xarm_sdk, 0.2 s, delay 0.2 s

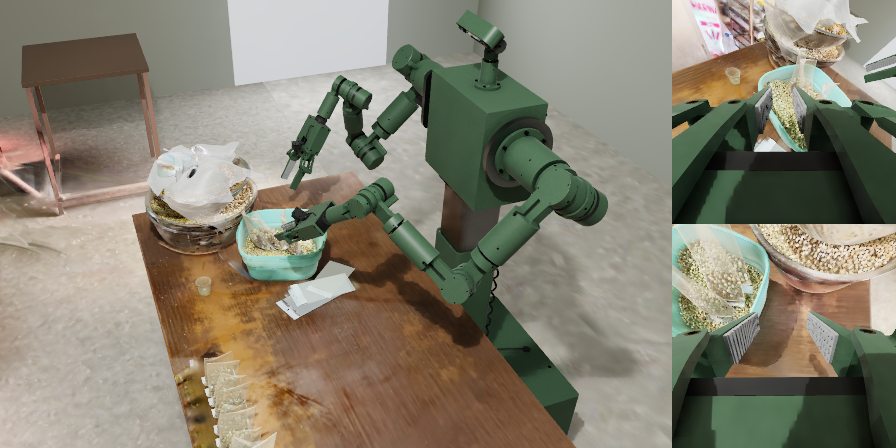R 447 -364 177, 51 5 -86, 10 -99 0, 60. L 557 -51 212, 36 -71 -60, -75 -60 26, 26. Camera 953 1475 1314, -28 -78 -56, -94 34 0
right.set_servo_cartesian([447.2, -364.0, 177.5, 180.0, -30.8, 6.0])
right.set_gripper_position(599)
left.set_servo_cartesian([557.3, -50.8, 212.1, 156.1, -49.1, -32.8])
left.set_gripper_position(257)

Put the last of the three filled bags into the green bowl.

right.set_servo_cartesian([447.3, -364.0, 177.6, 180.0, -30.9, 6.0])
right.set_gripper_position(612)
left.set_servo_cartesian([613.5, 59.6, 206.0, 156.6, -48.6, -8.3])
left.set_gripper_position(281)
